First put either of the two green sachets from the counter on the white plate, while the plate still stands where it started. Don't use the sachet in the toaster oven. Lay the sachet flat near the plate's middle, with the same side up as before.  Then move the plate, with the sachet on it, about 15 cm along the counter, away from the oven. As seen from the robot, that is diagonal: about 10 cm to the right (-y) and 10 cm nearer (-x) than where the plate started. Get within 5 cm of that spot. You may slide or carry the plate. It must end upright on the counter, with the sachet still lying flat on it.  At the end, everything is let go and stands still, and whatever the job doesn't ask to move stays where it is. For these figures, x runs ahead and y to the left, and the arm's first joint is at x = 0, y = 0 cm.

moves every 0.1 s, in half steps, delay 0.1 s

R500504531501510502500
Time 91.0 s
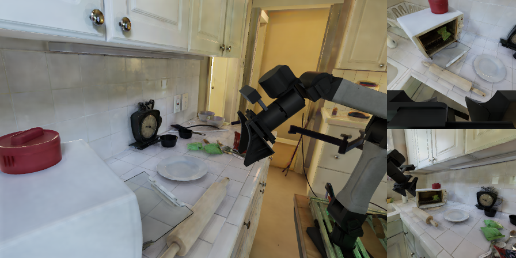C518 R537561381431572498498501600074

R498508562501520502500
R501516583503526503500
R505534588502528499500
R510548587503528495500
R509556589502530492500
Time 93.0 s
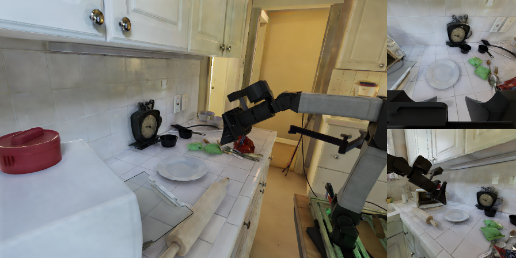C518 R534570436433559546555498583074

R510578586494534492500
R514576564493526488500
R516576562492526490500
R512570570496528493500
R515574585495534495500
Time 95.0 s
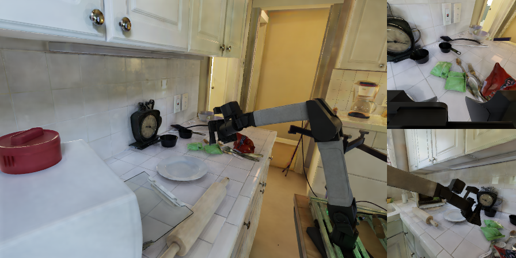C518 R533593485467555577592500540074

R507540527499514498500
R510540525497512497500
R510540525497512497500
R509540527497512497500
R508538523497512497500
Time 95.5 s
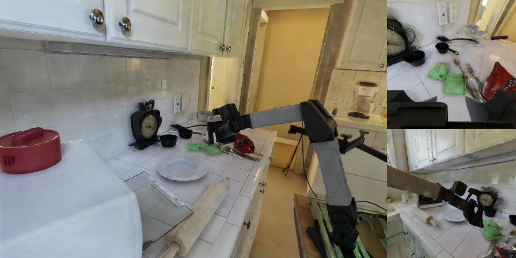C518 R532595488470553579593500536074

R510536517497510497500
R511532513497508497500
R510530511497506497500
R510532511495506495500
R510532511495506495500
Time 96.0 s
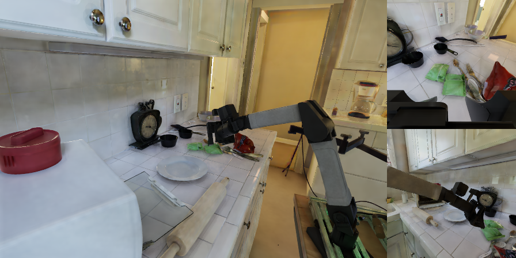C518 R532596489471553580594501534074

R510528509497504495500
R508520502
R504510499
R502508499
R503508497
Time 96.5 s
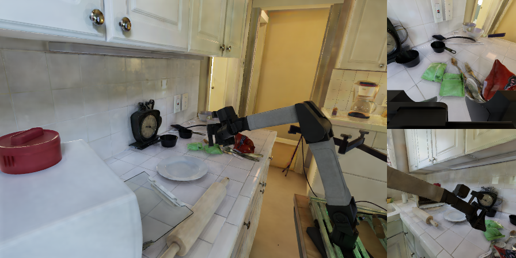C518 R533599491473554580595500532074

R501508496
R501508496
R501508496
R503508497
R503508497
R501508496
R501506498
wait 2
R496512515498502499500
R492524529
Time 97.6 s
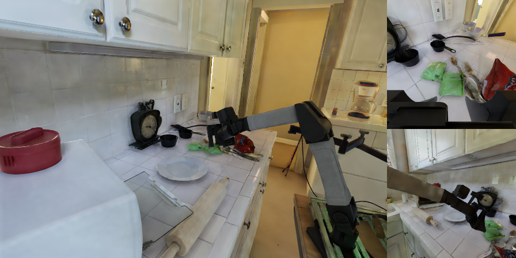C518 R534600491474555579595499532074

R489532543
R487520550
R483494541506500508500
R480482536508498508500
R479488532504498507500
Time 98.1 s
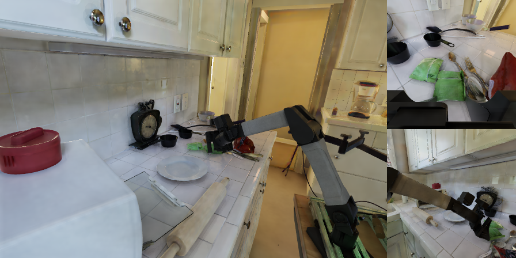C518 R533610496477557579596498529074

R482492530503498505500
R482492528503498505500
R486492521
R488496522
R487498524
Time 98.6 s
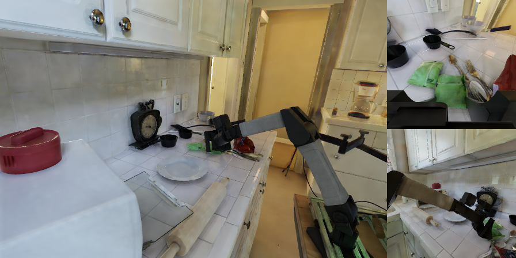C518 R532610499477556580596499528074

R487502526
R487506526
R489506520
R492506514
R493504511
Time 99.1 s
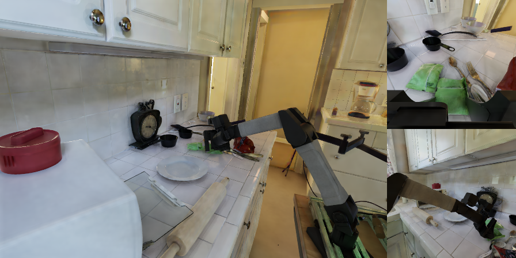C518 R531611502477555580596500528074

R493506511
R493504511
R493504511
R496504507
R497504503
R498504501
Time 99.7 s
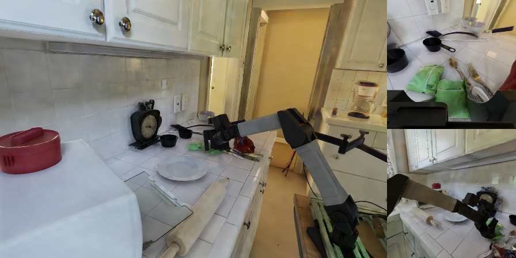C518 R530611503475555580596500529074

R498504499
R500504500
R501504498
R501504498
R501504498
R501504498
R501504498
hold
R501504498
R500504500500500500495
R501504498500500500495
R501504498500500500495
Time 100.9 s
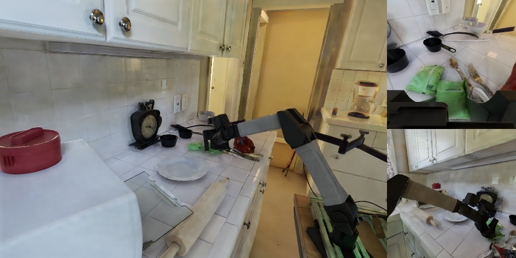C518 R530611503474554580595501530069

R504504499501502498495
R504504499501502498495
R504504499501502498495
R506504500499502498495
R506504500499502498495
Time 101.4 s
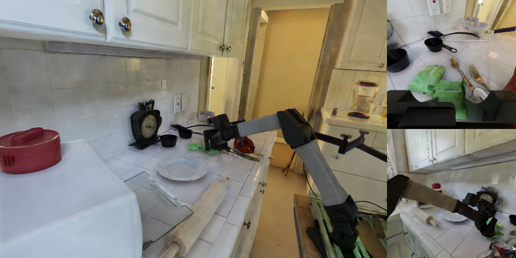C518 R529611503474554580595501531063

R504502499501502498495
R506502500501502498495
R504502499501502498495
R504502499501502498495
R506502500501502498495
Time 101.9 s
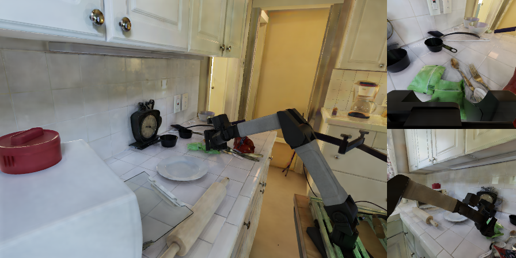C518 R529611503474554580595501531057

R506502500501502498495
R506502500501502498495
R506502500501502498508
R506504500
R506504500
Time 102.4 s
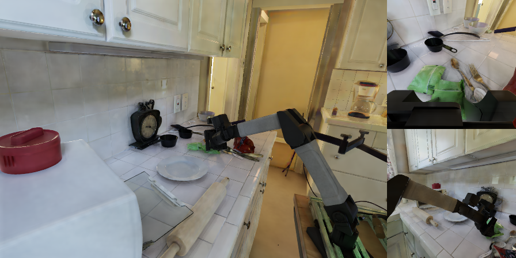C518 R529611503474554580595501531056

R504504499
R505492497
R505480497
R505460495
R504440493
R502414494
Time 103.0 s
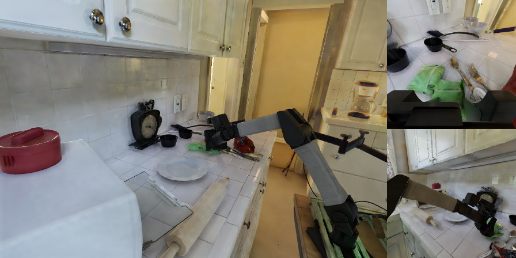C518 R530611503476556579596499529056

R495392495
R488396497508498508500
R481398503513496514500
R474398505514494518500
R474400505514494518500
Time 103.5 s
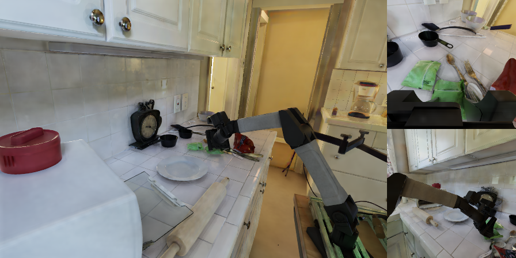C518 R534610501482562577596494528056

R473398507514494518500
R471400507514494518500
R473406507514494518500
R479424503510496515500
R486454498505496512500
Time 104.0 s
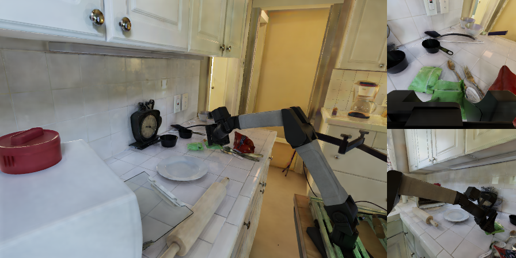C518 R532600503478556580596497528056

R490486497500496506500
R495510497
R494518498
R498516499
R500516500
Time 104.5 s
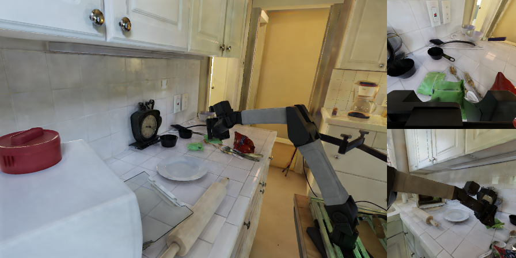C518 R531596502475555580595500530056

R500516500
R500516500
R500514500
R502514501
R500514500
R500514500
R489508480499488498500
R477502463499476498500
R463506436499468498500
R452494417499464496500
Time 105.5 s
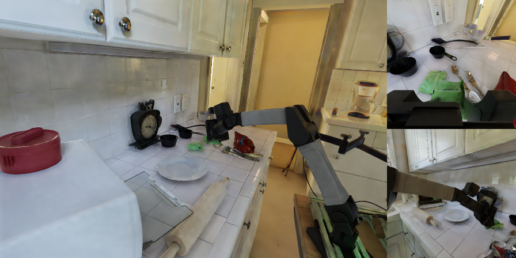C518 R529601500471556577594500535056

R444470408504462499500
R444452408507464504500
R450452410507464504500
R456462416506468502500
R456470416504468499500
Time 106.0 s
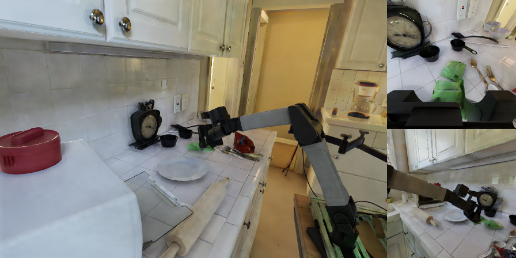C518 R517600483454556569584502554056

R455476411504466499500
R455474411504466499500
R455470411504466501500
R455466413506466502500
R457466414506468502500
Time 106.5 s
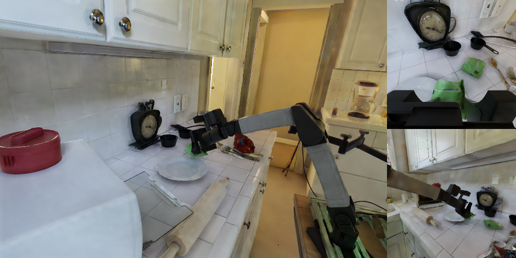C518 R507600468443557559572501569056

R457472412506466502500
R457476412506466502500
R465480422504468501500
R472492435504464501500
R481500447505464503500
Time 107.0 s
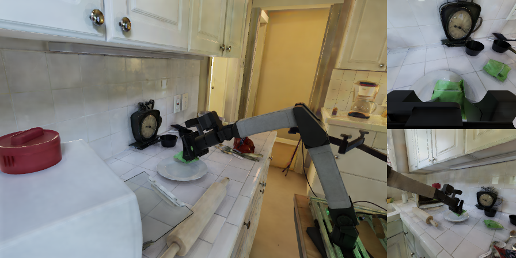C518 R497601453432556547558502582056

R490504458504468501500
R497510466504478499500
R497506474504484499500
R500510477504490499500
R501510480504492499500
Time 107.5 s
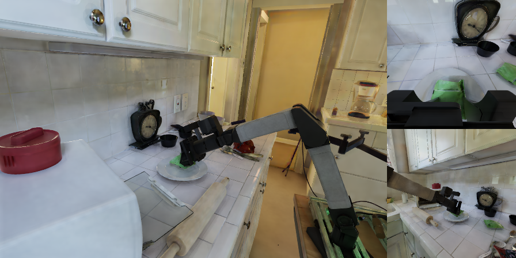C518 R495604449426555539549502587056

R503514482503494497500
R504514485503494497500
R504516486503494497500
R506522487503494497500
R506524487502494494500
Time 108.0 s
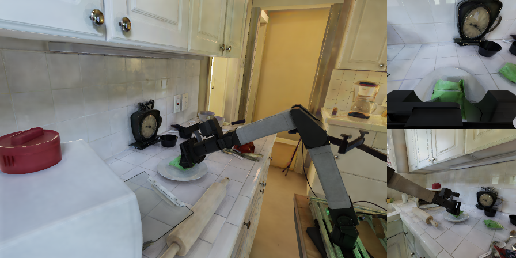C518 R495606449425554540548502588056

R506520487502494494500
R506518487502494494500
R506518487502496494518
R506518487502496494518
R505516489502496494511
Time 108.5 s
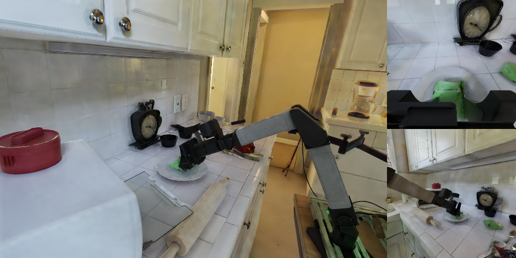C518 R495606449425554539548502588074

R505516489502496494500
R505512491501496496500
R504508493
R501502496
hold
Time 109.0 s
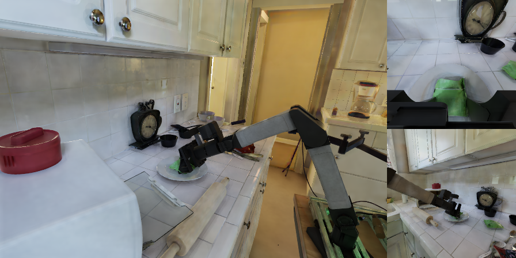C518 R496609447426555538546501589074

hold
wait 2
R501488498
R500478500
R502460501
R503440503
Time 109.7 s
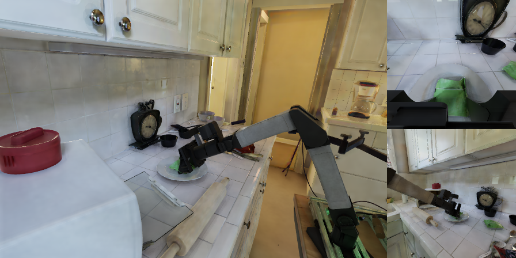C518 R496609447426556538546501589074

R503416503488506507500
R500394506474510518500
R508386508466518528500
R520384510460522535500
R536404512456524534500
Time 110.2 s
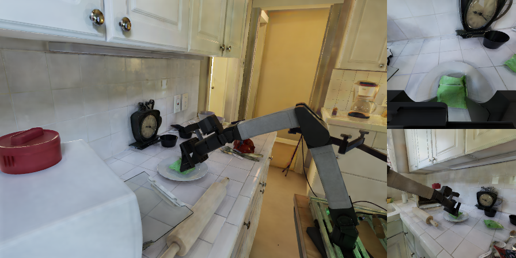C518 R499602444428562530549515586074

R543426509454526533500
R551452501449524528460
R556474492446522525460
R556478492446522525466
R556474492446522525487
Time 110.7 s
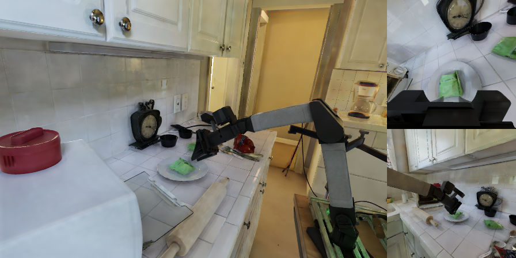C518 R509597444423559523556545569020

R553466494448522525505
R551464495450522526500
R551466495450522526500
R553470494448522525500
R547480494448522525500
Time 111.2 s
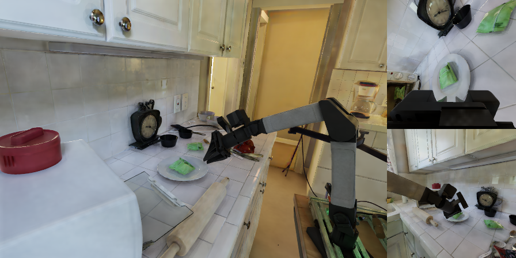C518 R520597443419556515557570544022

R541488494446522525500
R524502496446520523500
R513510497447520521500
R506504500459516516500
R503514503464514511500
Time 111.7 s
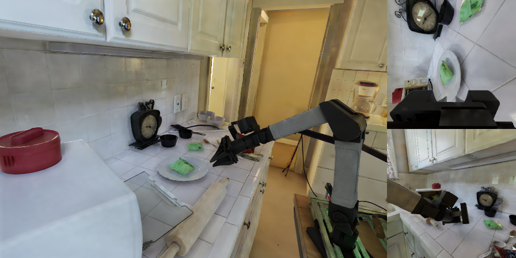C518 R524598441413548510549586516022

R502522507471512507500
R504530509472512505500
R508534510475512502500
R507530512477512502500
R507526514479510501500
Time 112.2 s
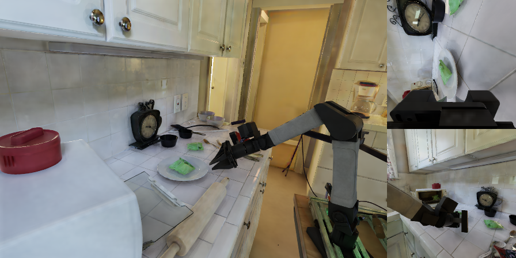C518 R523602441411545507545589505022

R507526514481510501500
R506524516481510501500
R507520514484510500500
R507516514488508499500
R507510514492508500500
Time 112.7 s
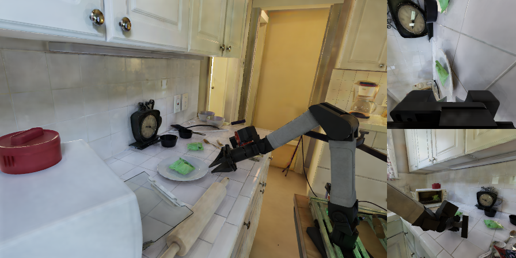C518 R523604440411544506544590498022

R507508514492506500500
R508510515492506498500
R508510515492506498500
R507508514494506498500
R504504507496504499500
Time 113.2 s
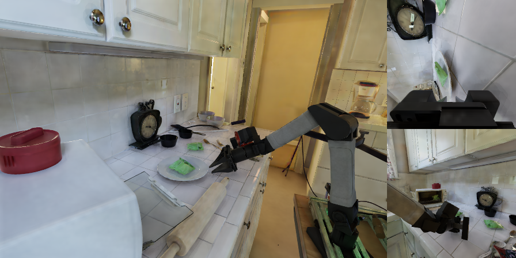C518 R524605442411544507544590495022

R501502502
hold
hold
R487506503
R476510504
